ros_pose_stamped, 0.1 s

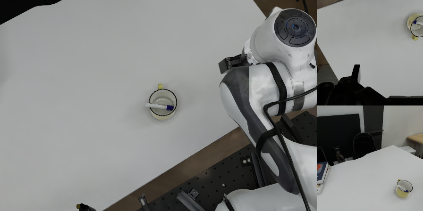R 318 -157 480, 17 -6 -98, 29 96 -1, 88. Camera 107 215 1453, 23 -13 -96, -51 -86 0
pose: {position: {x: 0.3176, y: -0.1573, z: 0.4799}, orientation: {x: 0.143, y: 0.986, z: -0.018, w: 0.089}}
gripper: {position: 0.0882}

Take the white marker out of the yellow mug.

pose: {position: {x: 0.3376, y: -0.1277, z: 0.4368}, orientation: {x: 0.278, y: 0.957, z: 0.014, w: 0.080}}
